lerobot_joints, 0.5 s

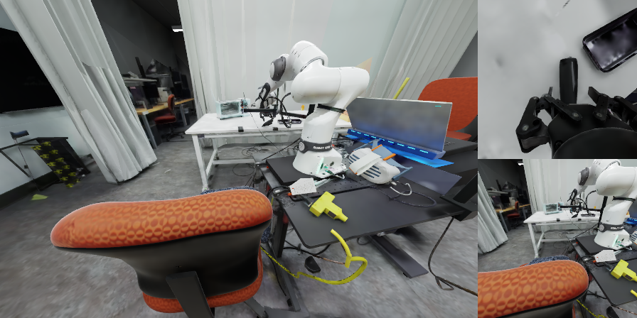R joints -94 60 -2 -67 -26 142 -121, 820 -125 34, 26 -33 -91, -71 -70 5, 87. Camera -469 408 364, 87 -14 -48, -19 -98 -5
{"j1.pos": -93.7, "j2.pos": 60.4, "j3.pos": -2.2, "j4.pos": -66.8, "j5.pos": -26.3, "j6.pos": 141.7, "j7.pos": -120.9, "grip.pos": 99}

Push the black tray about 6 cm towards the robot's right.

{"j1.pos": -94.4, "j2.pos": 51.9, "j3.pos": -0.5, "j4.pos": -69.6, "j5.pos": -25.3, "j6.pos": 136.0, "j7.pos": -123.8, "grip.pos": 100}
